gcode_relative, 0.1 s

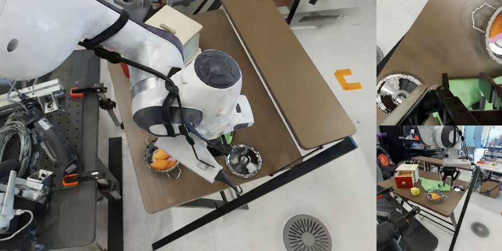R 623 -76 72, -2 2 -100, -80 61 2, 45. Camera 564 -344 749, 4 45 -89, 100 -7 1

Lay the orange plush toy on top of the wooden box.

G91 G1 X-17.6 Y1.6 Z-0.7 A0.0 B0.0 C5.8 S44.9
